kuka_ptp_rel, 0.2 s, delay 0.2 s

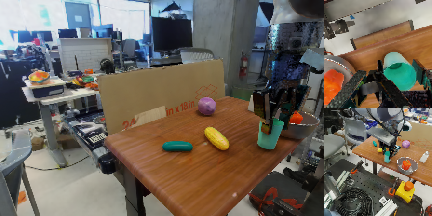R joints 38 10 -36 -149 14 156 4, 437 -5 59, -1 -1 -100, 25 97 -1, 49. Camera 275 431 253, 76 -55 -35, -59 -81 -1

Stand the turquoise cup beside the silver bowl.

PTP_REL {A1 -0.25, A2 0.07, A3 0.23, A4 0.18, A5 0.11, A6 -0.18, A7 -0.32}
GRIP(73.0)
